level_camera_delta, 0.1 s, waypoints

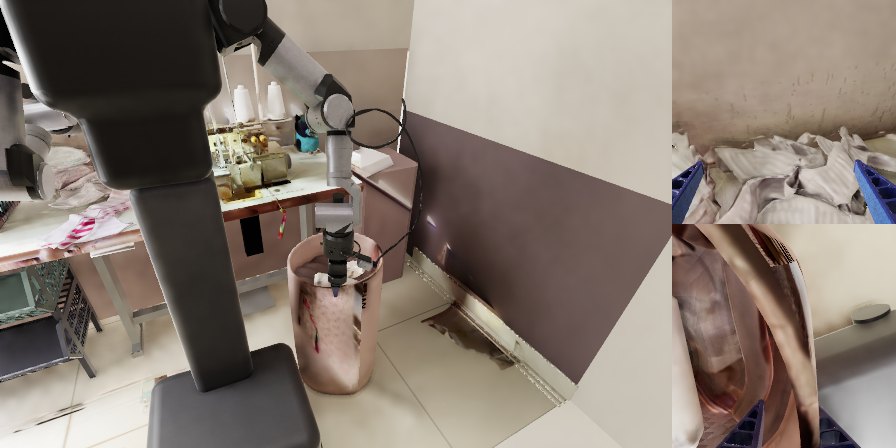R 3 730 783, 5 100 5, -1 5 -100, 30. L -773 291 1091, -20 27 94, 98 -2 22, 103. Camera 520, 0 52 85, 100 0 0

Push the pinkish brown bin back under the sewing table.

R505501527501501497497
